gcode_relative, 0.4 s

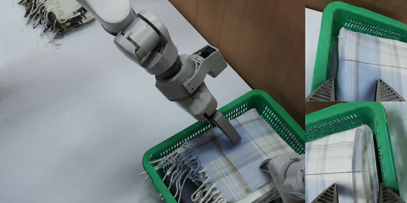R 563 -311 125, 13 32 -94, -17 -93 -34, 62. L 561 -158 119, 36 -42 -83, 0 -89 45, 63. Camera 141 -482 1079, 29 43 -85, 82 -57 0

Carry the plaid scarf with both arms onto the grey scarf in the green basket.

T1 G91 G1 X0.7 Y0.6 Z-8.8 A0.3 B0.1 C0.1 S60.0
T2 G91 G1 X0.6 Y-1.1 Z-4.1 A3.4 B0.0 C0.6 S60.7
